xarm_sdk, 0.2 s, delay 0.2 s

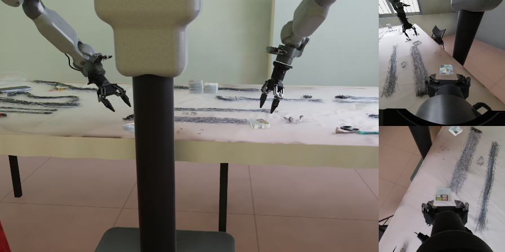R 313 -390 63, -12 28 -95, 93 38 0, 89. L 252 177 70, -39 -66 -64, -86 51 0, 89. Camera -1217 -235 465, 95 9 -30, 10 -100 0
right.set_servo_cartesian([313.0, -389.7, 63.5, -180.0, -17.9, 112.3])
right.set_gripper_position(850)
left.set_servo_cartesian([252.4, 177.0, 70.0, 179.9, -50.1, -120.4])
left.set_gripper_position(850)

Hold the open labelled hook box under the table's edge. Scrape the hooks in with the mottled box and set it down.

right.set_servo_cartesian([312.5, -389.1, 57.5, -179.9, -17.8, 112.2])
left.set_servo_cartesian([248.8, 172.7, 63.5, 179.9, -50.1, -120.2])
